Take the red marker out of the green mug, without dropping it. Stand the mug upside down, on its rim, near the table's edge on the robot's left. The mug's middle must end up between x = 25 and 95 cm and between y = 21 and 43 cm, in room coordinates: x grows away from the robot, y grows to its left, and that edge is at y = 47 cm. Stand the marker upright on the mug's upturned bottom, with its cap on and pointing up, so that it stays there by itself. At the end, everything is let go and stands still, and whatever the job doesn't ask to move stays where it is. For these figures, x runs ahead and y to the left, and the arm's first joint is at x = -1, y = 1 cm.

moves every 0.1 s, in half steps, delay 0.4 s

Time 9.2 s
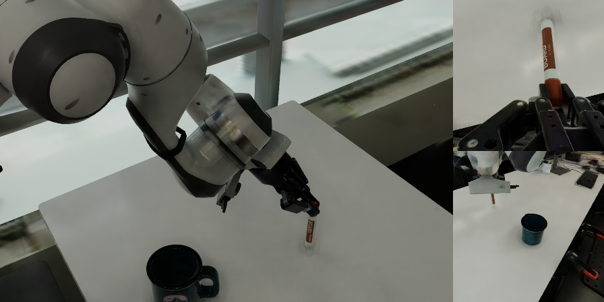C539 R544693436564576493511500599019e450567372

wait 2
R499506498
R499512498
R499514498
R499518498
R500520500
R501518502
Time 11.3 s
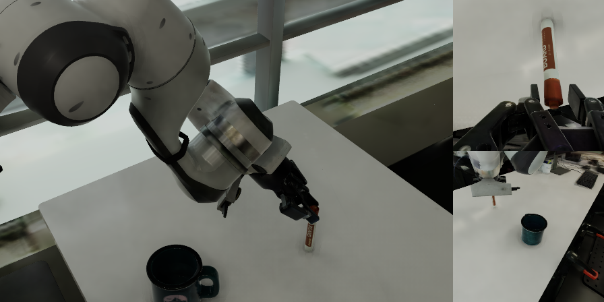C539 R544696435564577493510501600046e451568373

R417414488499500515500
R411418473498500524500
R415442451500498540500
R422466433500496551500
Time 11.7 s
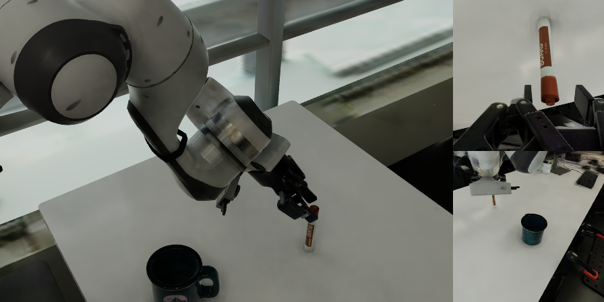C539 R542692437564577495509499600050e449565371

R428488422503494561500
R432500421503492565500
R430506426504492567500
R427508431504492567500
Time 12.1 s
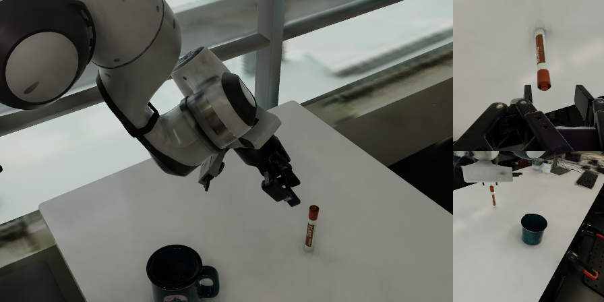C539 R532683435550586495510500600050e443558365

R424508432500492568500
R420506436500490568500
R423502441501490570500
R425502447501490572500
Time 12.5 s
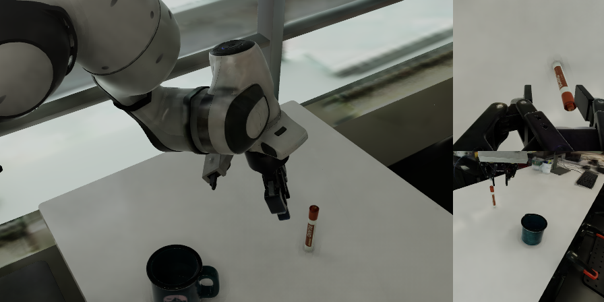C539 R526684424520598500508498600050e442555357

R429508454504492573500
R432512461504492573500
R434530473505494564500
R437544485506494555500
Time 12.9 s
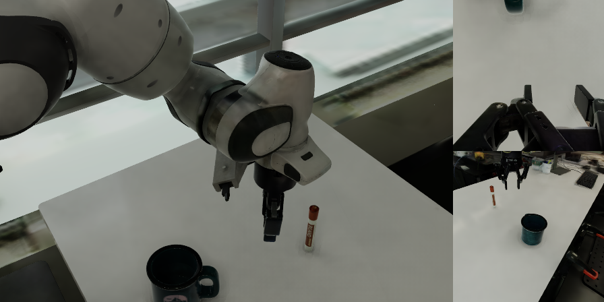C539 R517686412488599500505501600050e446556352

R442554498505496541500
R445558506505496530500
R455542510503498520500
R463528510503498514500
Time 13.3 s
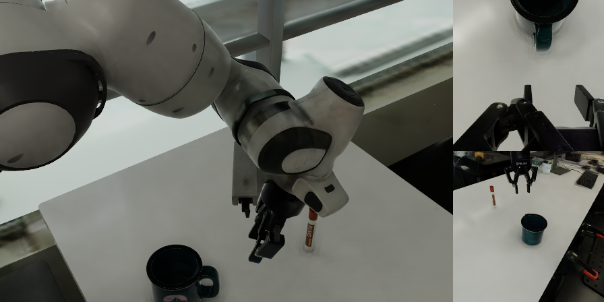C539 R510690404460592499503502600050e453560349

R474510512502498510500
R483500511503498507500
R485494512502500506500
R487494511
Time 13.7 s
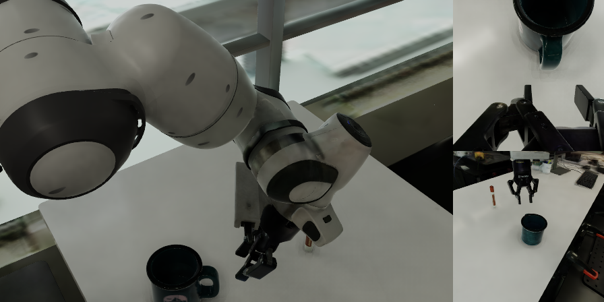C539 R505699403451587500502501600050e459566349

R487494511
R487494511
R486494509
R488494507
R491494504
R492496501
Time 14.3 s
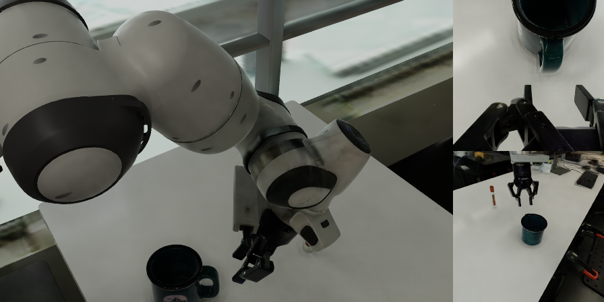C539 R504700404450587501502500600050e460566349

R495496498
R497496497
hold
hold
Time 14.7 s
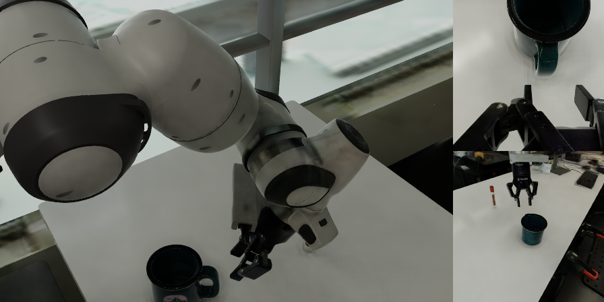C539 R503700405449586501502500600050e460566349

hold
hold
R491514499500500504500
R482530498499500509500
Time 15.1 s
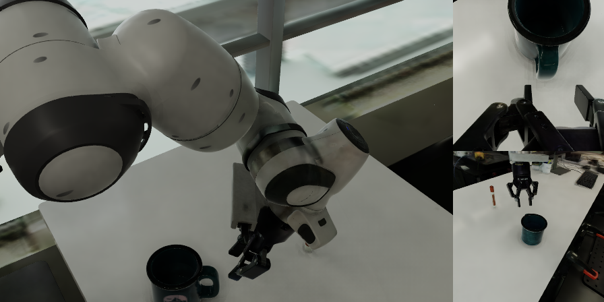C539 R502699405449586501501500600050e460567349

R466558500501500519500
R453584500501500525500
R452586503500500530500
R458582503500500530500
R472560504501500525500
R485542506501500519500
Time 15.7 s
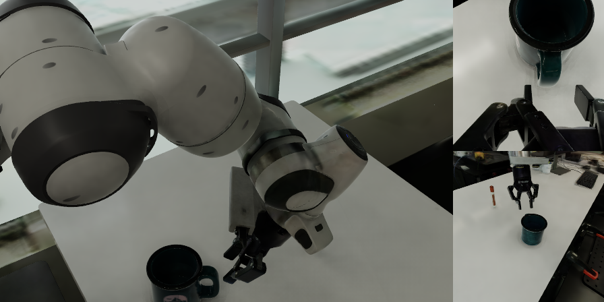C539 R498704405443582500501500600050e463570349

R495524504500500511500
R501514504
R505506502
R504504500
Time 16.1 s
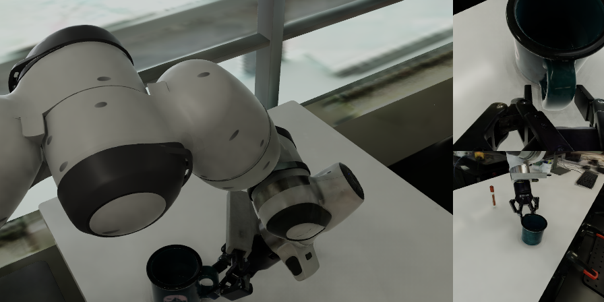C539 R491714404432573501501500600050e470578350

R502504499
R502506499
R501506497
R502506499
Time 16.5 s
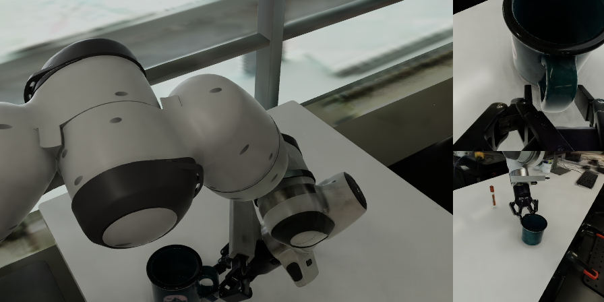C539 R491715405430572501501499600050e472581350

hold
hold
hold
hold
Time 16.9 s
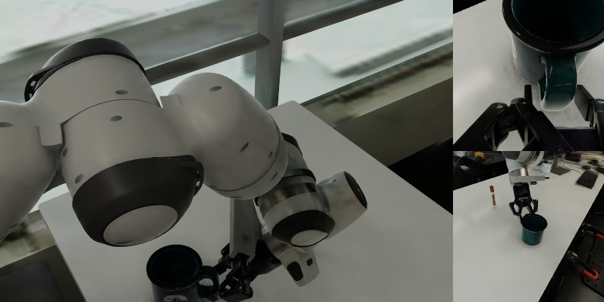C539 R491715405430572500501500600050e472581350

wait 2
R498498501500500500460
R498498501500500500460
R498498501500500500460
R499498498500500500463
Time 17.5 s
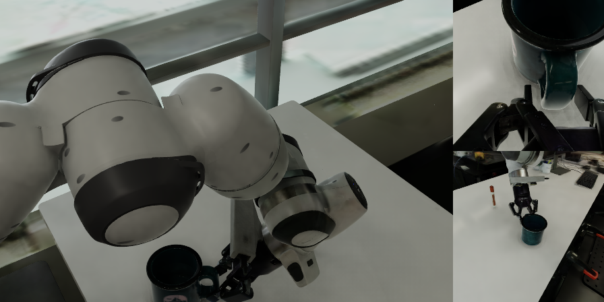C539 R491716405430572500501500600050e472582351

R499498498500500500472
R499498498500500500474
R499498498500500500474
R499498498500500500474
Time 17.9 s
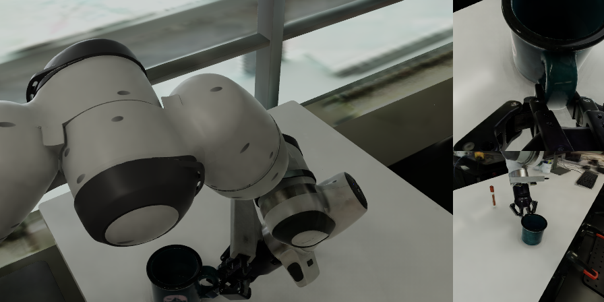C539 R491716405430572500501500600026e472581351

R499498498
R499498498
R499498498
R499498498
R489484500
R480468499
R461440499
R442412500
R423386499
R411370495
R420372502498500488490
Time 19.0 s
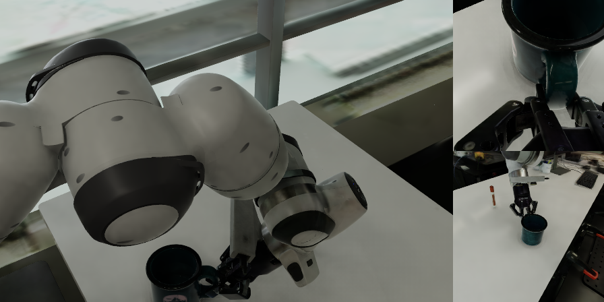C539 R490715405430572501501500600027e470579351

R433378510498500477490
R472406534497502458490
R508432555496504444490
R538454573494508432490
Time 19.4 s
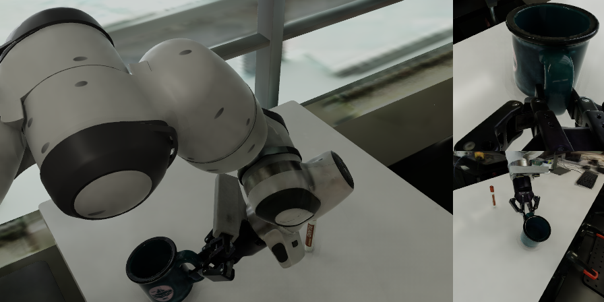C539 R481700408430571501501499600027e462569350

R551466585494508427490
R561472590495508425490
R568474592495506423490
R573472592495508423490
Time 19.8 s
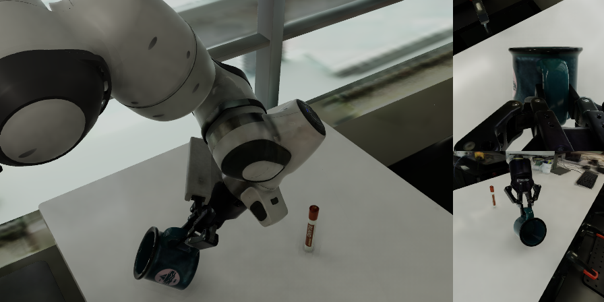C539 R480689416445584502500498600027e448558352

R576472595497508422490
R579470598498508422490
R581466602501506423490
R582462610502506425490
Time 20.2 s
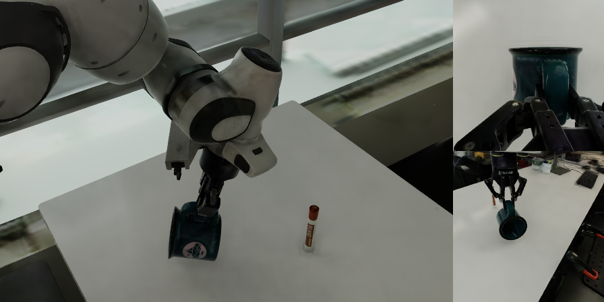C539 R489687431477597500501500600027e440554357

R583462619504504426490
R582466629506504425490
R582472634507502427490
R581476636505502428490
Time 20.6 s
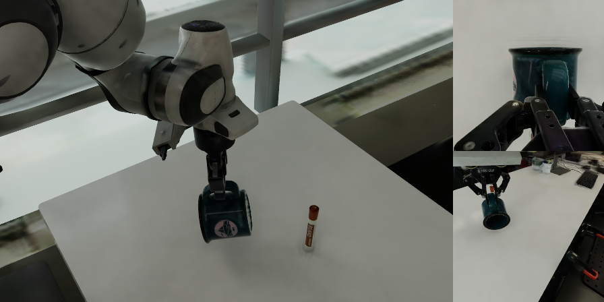C539 R499685442515599496503504600027e436554364

R582478634503502428490
R585484635502502427490
R583494638502502427490
R582510638502500427490
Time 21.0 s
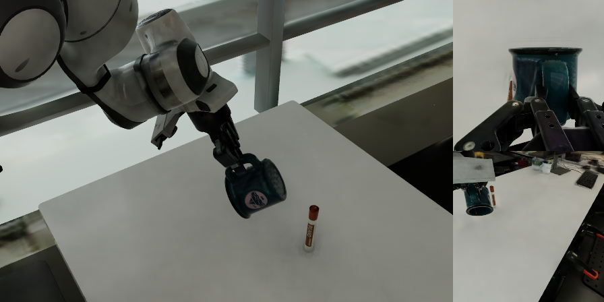C539 R510681457550587495506503600027e436558373

R579522637501500429490
R572528631501498434490
R568528624500498438490
R558522609501496446490
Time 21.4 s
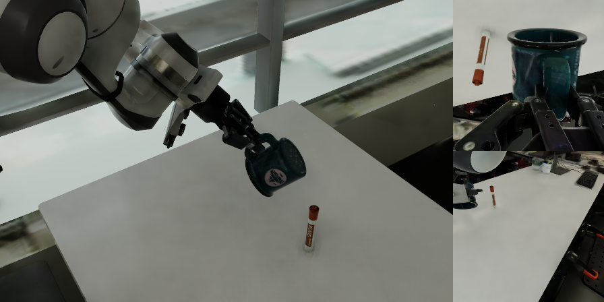C539 R521679472577564491509503600027e436569388

R549518597502496454490
R538510580504496464490
R529504566503496473490
R519498551503494480490
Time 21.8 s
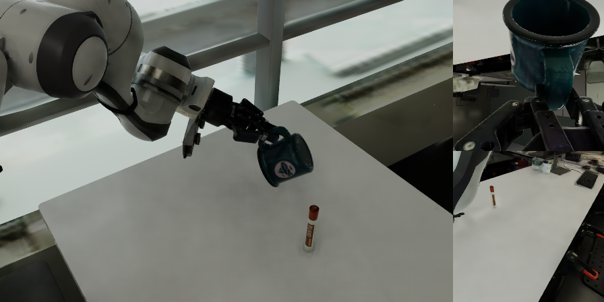C539 R530684485592538489511503599027e436586402

R511494541503494486490
R506492532502494489490
R502492527501494491490
R500494523502494493490
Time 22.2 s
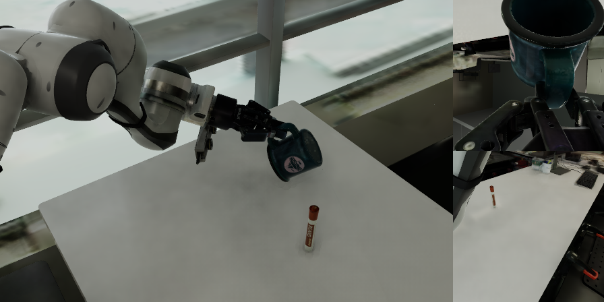C539 R534686491596527488512502599027e435599408

R498494522502494493490
R498498518502494493490
R498500511
R500502506
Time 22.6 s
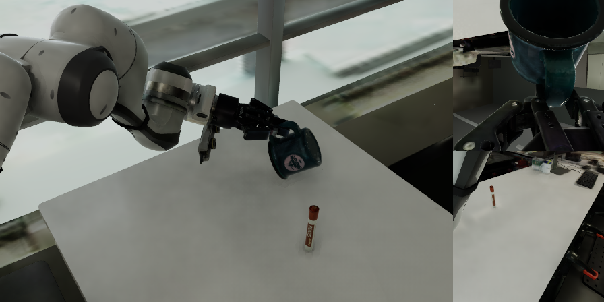C539 R535686493596525489511501599027e435602410

hold
hold
hold
hold
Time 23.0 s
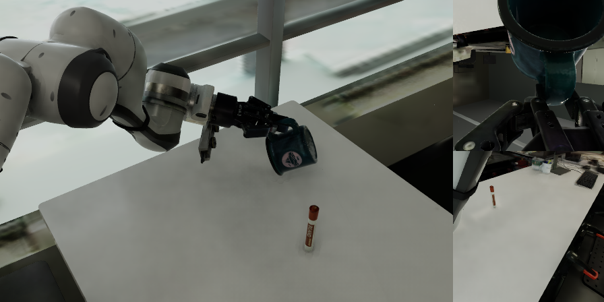C539 R535685496597522492509500600027e435603410

hold
hold
hold
R499500498498500494490
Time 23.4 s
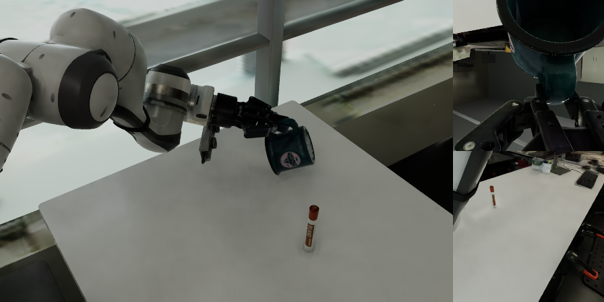C539 R535685496597521492509500600026e434604410

R499500498498500488490
R499500498497500480490
R498502501497500474490
R497502503497500475490
R498502505499500479490
R500500504500500487490
R504498505499500492490
R505496502
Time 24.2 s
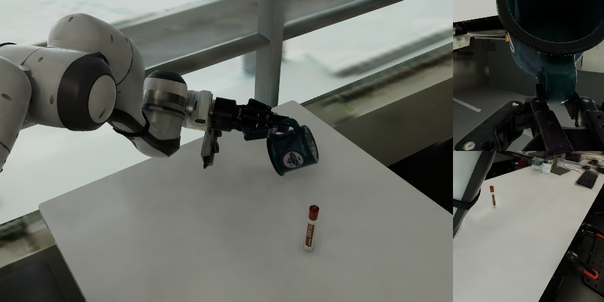C539 R535685495599511491509501600026e433606412

R504498500
R503500501
R502502499
R500502500
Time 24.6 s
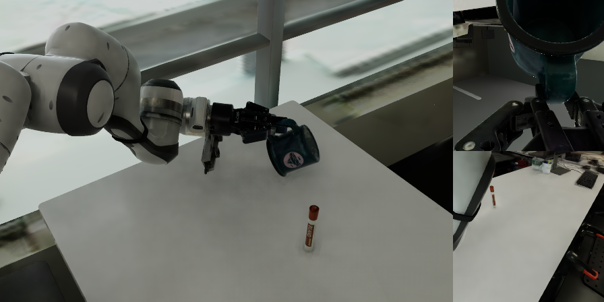C539 R535685495599506491509500600026e432610413

hold
hold
hold
hold
